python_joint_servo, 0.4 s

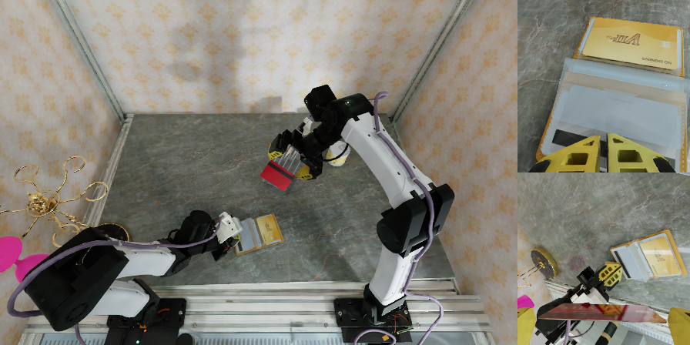R joints 23 108 113 -81 -32 42, 326 -62 232, -3 57 -82, -26 -80 -55, 84. L joints -34 81 13 30 17 16, 212 72 20, 40 -69 -60, -87 -49 -2, 0. Camera -100 21 829, 56 -2 -83, 0 -100 2
right.servo_j([0.409, 1.893, 1.979, -1.411, -0.555, 0.739])
right.gripper.move(0.084)
left.servo_j([-0.598, 1.415, 0.220, 0.517, 0.296, 0.283])
left.gripper.move(0.000)

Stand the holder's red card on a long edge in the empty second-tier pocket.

right.servo_j([0.352, 2.010, 2.140, -1.452, -0.520, 0.305])
right.gripper.move(0.078)
left.servo_j([-0.608, 1.420, 0.220, 0.467, 0.265, 0.264])
